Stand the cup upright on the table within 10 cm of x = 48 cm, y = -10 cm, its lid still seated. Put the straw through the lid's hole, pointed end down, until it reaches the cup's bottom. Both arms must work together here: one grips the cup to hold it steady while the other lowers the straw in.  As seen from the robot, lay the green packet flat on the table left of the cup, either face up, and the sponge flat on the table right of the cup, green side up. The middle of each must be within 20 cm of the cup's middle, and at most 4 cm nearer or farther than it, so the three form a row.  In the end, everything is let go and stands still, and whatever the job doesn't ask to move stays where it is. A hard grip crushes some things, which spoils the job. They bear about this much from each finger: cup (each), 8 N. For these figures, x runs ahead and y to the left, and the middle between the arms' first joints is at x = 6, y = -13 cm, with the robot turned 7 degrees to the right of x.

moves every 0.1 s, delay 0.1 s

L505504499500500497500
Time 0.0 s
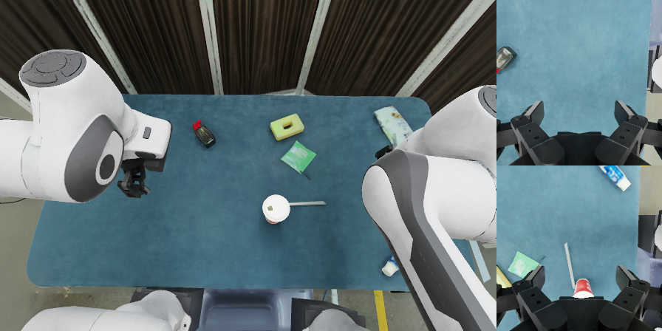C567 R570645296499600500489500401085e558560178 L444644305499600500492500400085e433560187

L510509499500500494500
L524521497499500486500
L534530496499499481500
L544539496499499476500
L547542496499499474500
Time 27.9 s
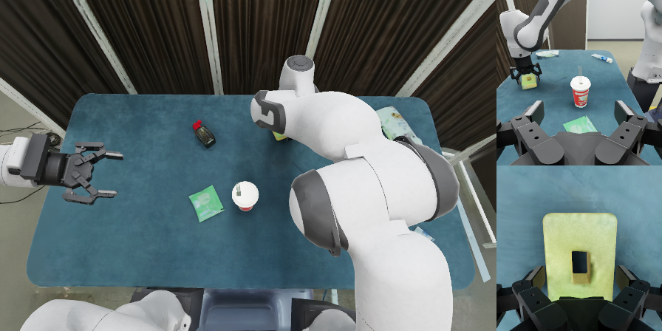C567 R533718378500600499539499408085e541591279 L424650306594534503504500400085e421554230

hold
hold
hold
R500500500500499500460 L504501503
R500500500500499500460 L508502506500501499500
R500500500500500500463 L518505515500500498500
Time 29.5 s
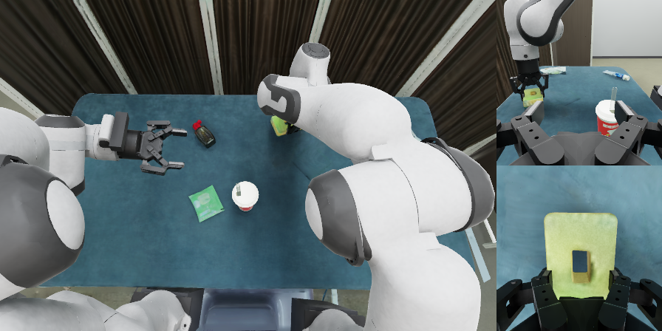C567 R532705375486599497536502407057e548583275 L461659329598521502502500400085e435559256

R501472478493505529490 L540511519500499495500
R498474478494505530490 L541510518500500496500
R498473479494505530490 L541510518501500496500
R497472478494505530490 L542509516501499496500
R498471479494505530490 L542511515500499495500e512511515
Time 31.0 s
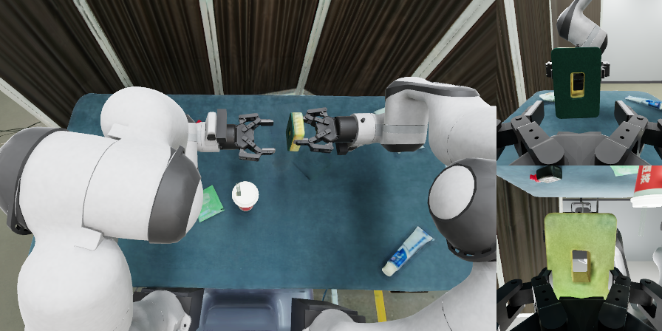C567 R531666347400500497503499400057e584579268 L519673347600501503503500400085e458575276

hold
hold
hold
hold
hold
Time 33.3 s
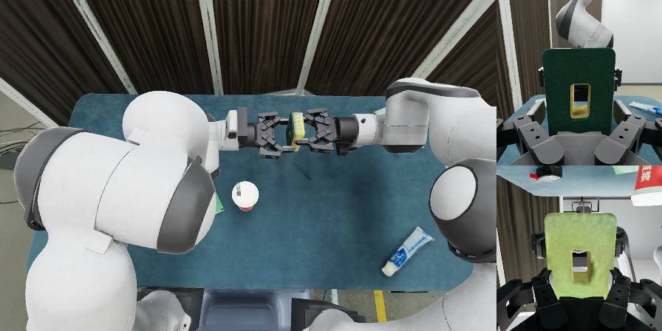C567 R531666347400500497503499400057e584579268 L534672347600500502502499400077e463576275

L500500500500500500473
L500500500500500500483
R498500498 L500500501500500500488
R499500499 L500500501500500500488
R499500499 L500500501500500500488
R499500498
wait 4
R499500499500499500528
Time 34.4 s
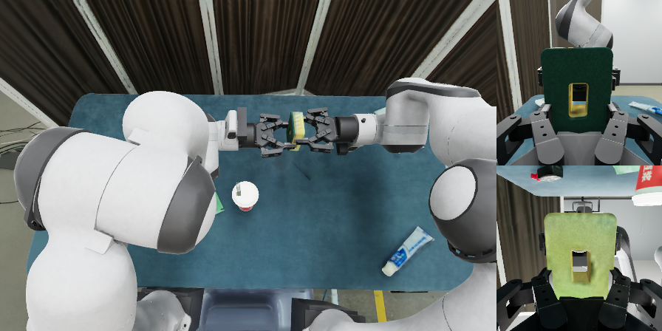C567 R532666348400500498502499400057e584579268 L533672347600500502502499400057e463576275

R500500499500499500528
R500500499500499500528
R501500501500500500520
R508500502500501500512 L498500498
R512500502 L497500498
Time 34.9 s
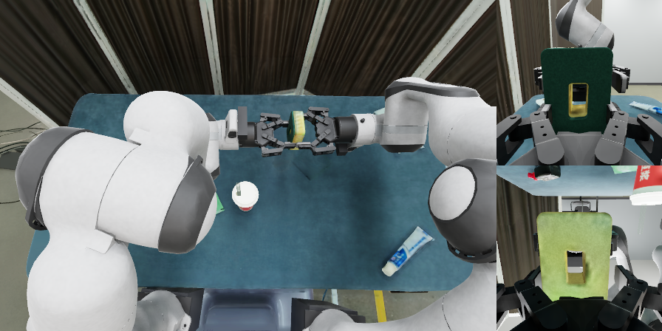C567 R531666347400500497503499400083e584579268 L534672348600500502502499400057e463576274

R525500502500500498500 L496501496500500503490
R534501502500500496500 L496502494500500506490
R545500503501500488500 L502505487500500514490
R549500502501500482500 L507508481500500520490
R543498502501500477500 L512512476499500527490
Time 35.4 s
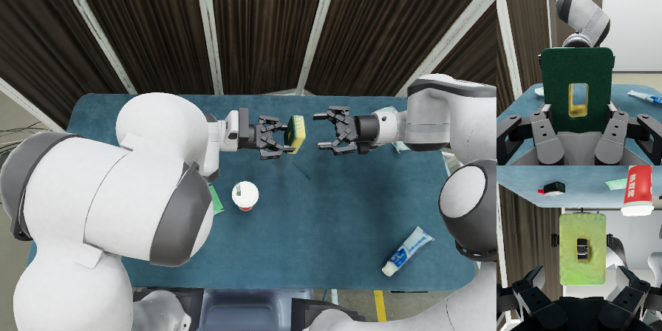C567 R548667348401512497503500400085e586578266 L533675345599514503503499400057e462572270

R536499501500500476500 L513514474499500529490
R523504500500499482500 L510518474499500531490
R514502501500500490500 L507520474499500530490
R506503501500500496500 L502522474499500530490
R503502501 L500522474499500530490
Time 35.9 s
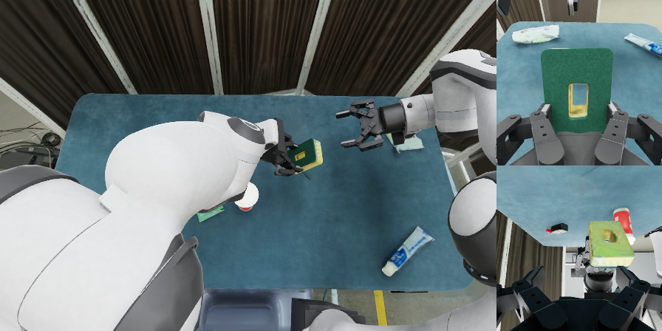C567 R563667348409542497503499400085e583571260 L539685332577564502503500400057e464563253

L496523474499500531490
L494523474499500531490
L490524475499500529490
L491516486499500519490
L489517486499500520490
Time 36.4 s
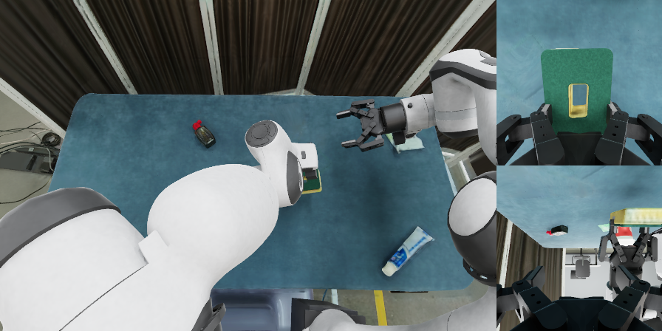C567 R563667348409542497503500400085e583571260 L537697318535594501503500400057e471563245

L486523484499500522490
L487531479500500526490
L494529486501500516490
L494525495500500510490e518513504
L495517501500500503490e507508509
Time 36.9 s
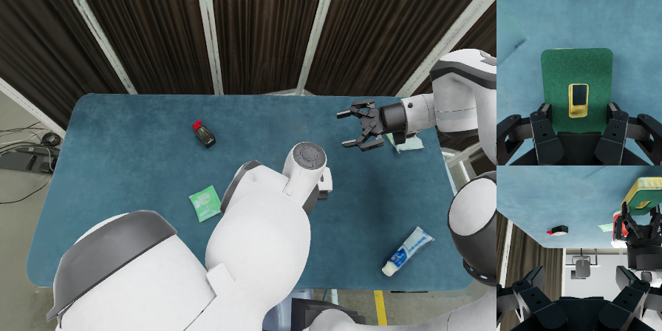C567 R563667348409542497503500400085e583571260 L532711309502600500503500400057e482568241

L498512502
L501506501
L501504499
hold
hold
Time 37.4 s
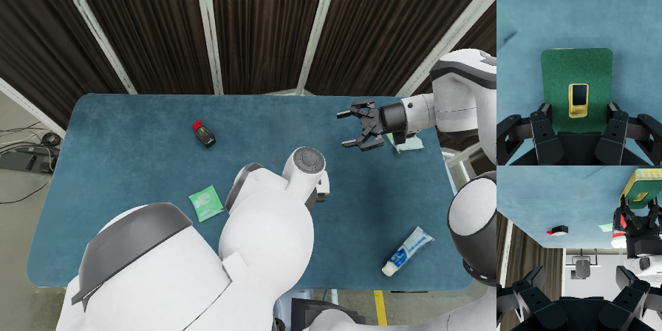C567 R563667348410542497503500400085e583571260 L532715309500600500504500400057e484571243

hold
hold
hold
L500500500500500500528
L500500500500500500528
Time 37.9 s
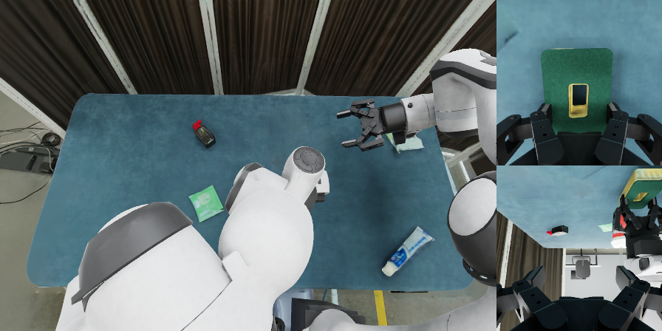C567 R563667348410542497503500400085e583571260 L532715310500600500503500400057e484571243

L500500500500500500528
L500500500500500500519
L500496500500500500509
L500492500
L500479500
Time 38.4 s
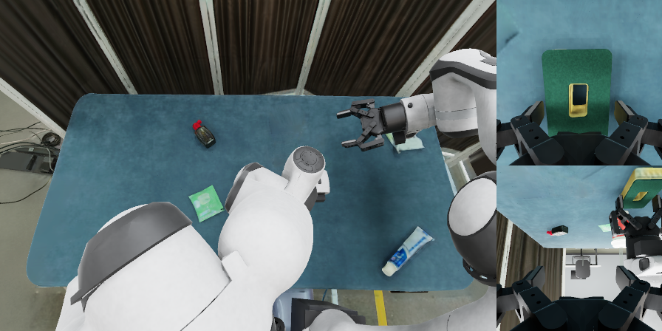C567 R563667348410542497503500400085e583571260 L532715310500600500503500400085e483570243

L499470499
L502460499
L504458499
L505461500
L505465499
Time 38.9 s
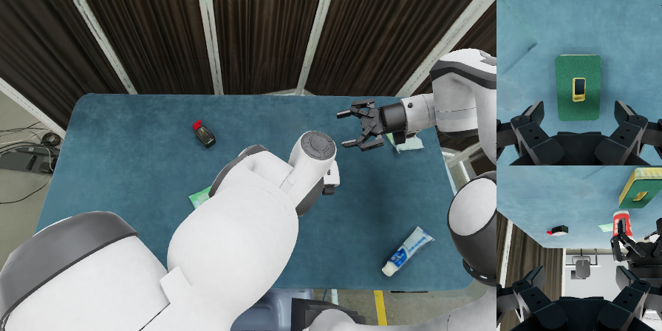C567 R563667348410542497503500400085e583571260 L534697310501600500503500400085e474563239

L503477500
L502486500
L500496500
hold
hold
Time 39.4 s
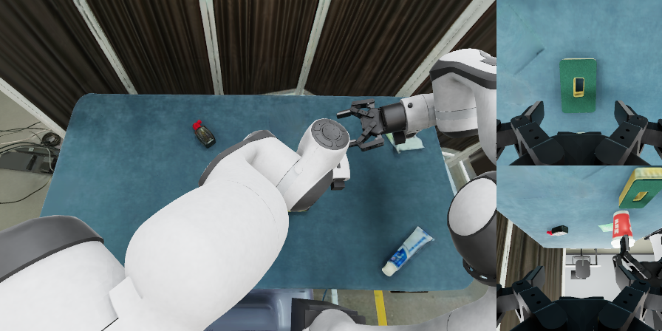C567 R563667348410542497503500400085e583571260 L536688310500600500503500400085e468560238

hold
hold
hold
hold
hold
hold
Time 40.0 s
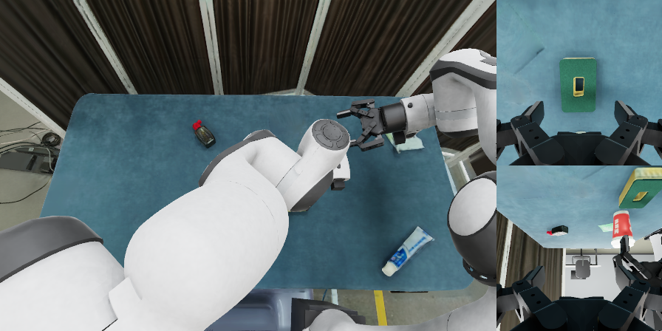C567 R563667348410542497503500400085e583571260 L535688310500600500503500400085e468560238

hold
hold
hold
hold
hold
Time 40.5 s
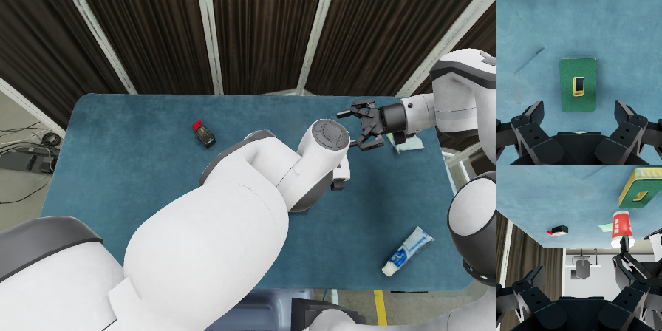C567 R563667348410542497503500400085e583571260 L535688310500600500503500400085e468560238

hold
hold
hold
hold
hold
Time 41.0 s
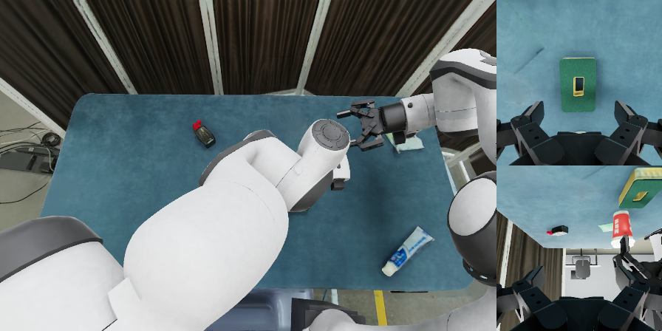C567 R563667348410542497503500400085e583571260 L535688310500600500503500400085e468560238

done
